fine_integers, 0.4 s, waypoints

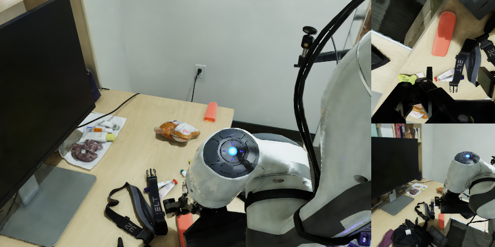R 438 -22 169, 27 -31 -91, 78 63 2, 63. Camera 284 386 779, 29 -71 -64, -92 -38 0
43763,-2160,16887,11856,24706,-2297,6280

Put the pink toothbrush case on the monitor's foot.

43746,-1418,10151,13764,23940,-3038,6275
